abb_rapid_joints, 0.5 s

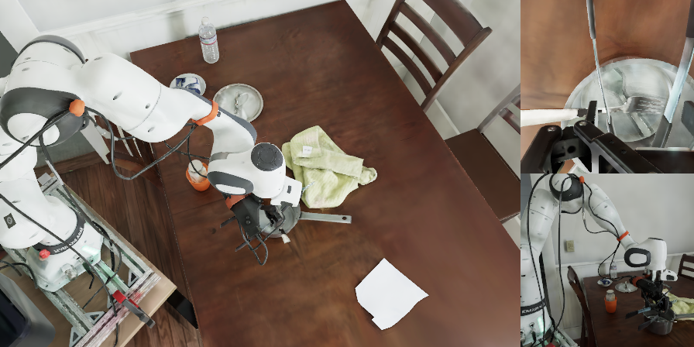R joints -17 25 -26 -124 21 145 -40, 413 -387 99, 0 0 -100, 29 96 0, 80. Camera 109 -629 1123, 34 30 -89, 64 -76 0
MoveAbsJ [-16.9,25.1,-25.6,-123.6,20.8,145.0,-39.6], vmax, fine, tool0;
g_MoveTo 80.0;

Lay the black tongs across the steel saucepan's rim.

MoveAbsJ [-14.1,16.0,-29.6,-123.4,13.2,136.8,-34.4], vmax, fine, tool0;
g_MoveTo 88.4;
